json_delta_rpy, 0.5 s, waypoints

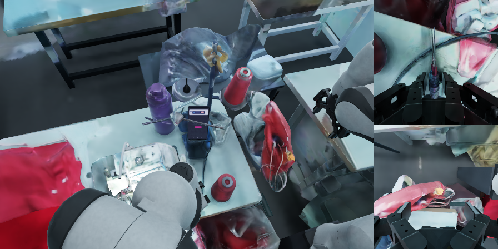R 334 -347 320, 0 -2 -100, -100 -4 0, 85. L 293 101 28, 2 -8 -100, -28 96 -9, 26. Camera 53 176 1048, 47 -13 -87, -27 -96 0

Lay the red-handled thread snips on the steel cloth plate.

{"left": {"position": {"x": 0.4, "y": 0.4, "z": 0.6}, "rotation": {"roll": -0.1, "pitch": 0.0, "yaw": 0.0}, "grip": 0.00}}
